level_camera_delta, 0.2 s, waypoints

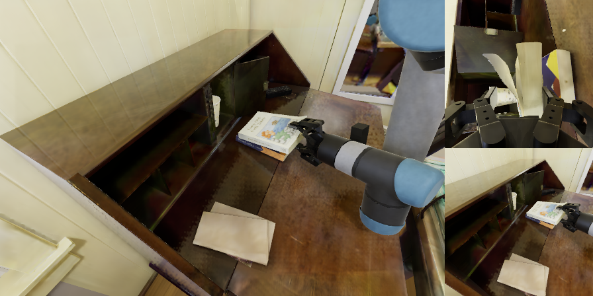R 193 362 424, -46 26 85, 19 96 -20, 58. Camera 444, -5 69 73, 100 7 0

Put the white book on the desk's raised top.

R501499500500500500501
